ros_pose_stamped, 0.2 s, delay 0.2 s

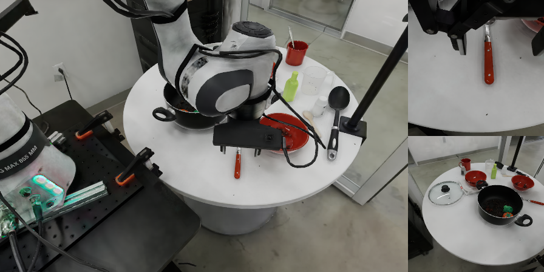R 396 -251 104, 0 -1 -100, 57 -82 1, 82. Camera 65 -463 625, 45 47 -76, 69 -72 -4
pose: {position: {x: 0.3961, y: -0.2514, z: 0.1038}, orientation: {x: 0.955, y: 0.298, z: -0.001, w: 0.007}}
gripper: {position: 0.0819}

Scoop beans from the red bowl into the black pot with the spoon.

pose: {position: {x: 0.3746, y: -0.2492, z: 0.1456}, orientation: {x: 0.952, y: 0.306, z: -0.010, w: 0.003}}
gripper: {position: 0.0880}
